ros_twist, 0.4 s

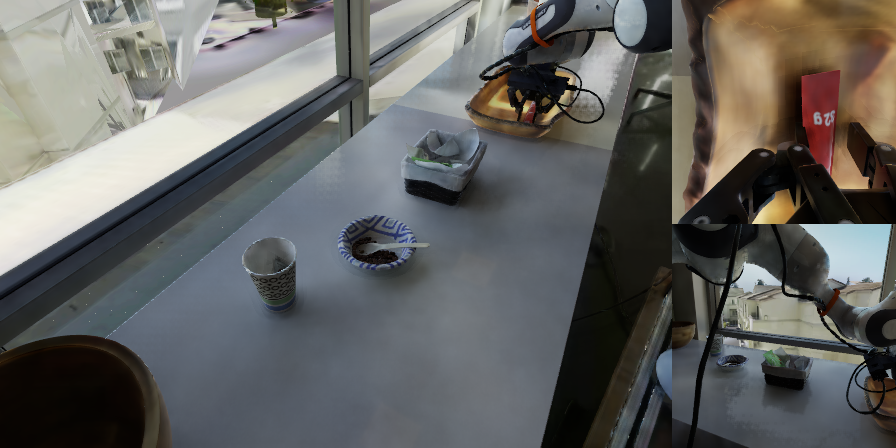R 539 -560 27, 3 -17 -99, 98 20 0, 35. Camera 191 581 563, 54 -53 -65, -72 -69 -5

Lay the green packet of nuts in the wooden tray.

twist: {linear: {x: 0.000, y: 0.000, z: 0.000}, angular: {x: 0.00, y: 0.00, z: 0.00}}
gripper: {position: 0.036}
